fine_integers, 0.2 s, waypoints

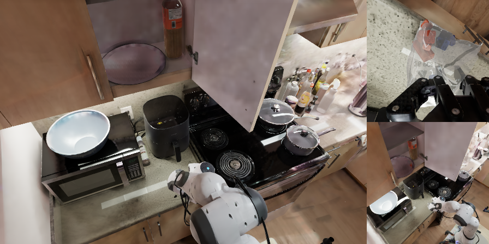R 497 -39 67, 25 14 -96, -49 87 0, 27. Camera -36 240 1279, 62 -29 -73, -42 -91 1
49719,-3920,6706,-7271,27635,1070,2723

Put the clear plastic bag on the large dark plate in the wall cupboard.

49486,-3736,8063,-7290,27690,1133,42
